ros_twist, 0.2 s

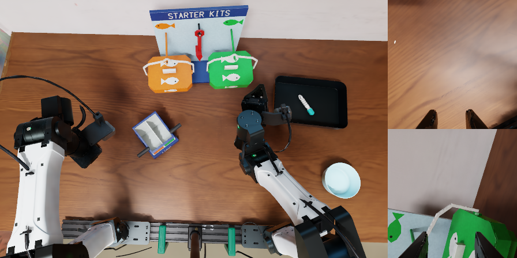R 437 -185 205, 92 -33 -23, -32 -28 -90, 30. L 244 315 172, 0 1 -100, -65 -76 -1, 20. Camera 145 6 874, 25 1 -97, 3 -100 0

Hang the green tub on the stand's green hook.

right_twist: {linear: {x: -0.036, y: -0.122, z: 0.028}, angular: {x: 0.02, y: 0.26, z: 0.01}}
right_gripper: {position: 0.030}
left_twist: {linear: {x: 0.000, y: 0.000, z: 0.000}, angular: {x: 0.00, y: 0.00, z: 0.00}}
left_gripper: {position: 0.020}
